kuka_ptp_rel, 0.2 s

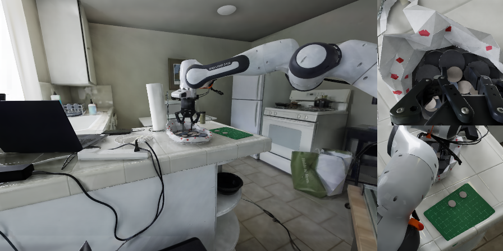R joints -4 54 21 -49 -21 106 -118, 801 71 39, 9 -3 -100, -77 -63 -4, 42. Camera 230 694 237, 65 -73 -21, -75 -67 -2

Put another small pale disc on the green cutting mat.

PTP_REL {A1 -0.01, A2 -0.05, A3 0.04, A4 -0.05, A5 -0.01, A6 0.03, A7 0.04}
GRIP(41.2)
